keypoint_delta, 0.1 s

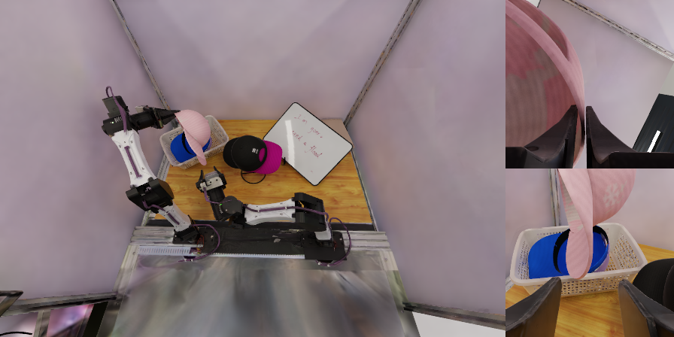R -182 630 367, -37 -23 90, 93 -1 38, 43. L -308 513 564, 69 26 68, -9 -89 44, 4. Camera 953, -1 86 51, 100 2 0

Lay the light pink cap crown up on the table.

R493493529499506498489504498 L500500500500504498500496502
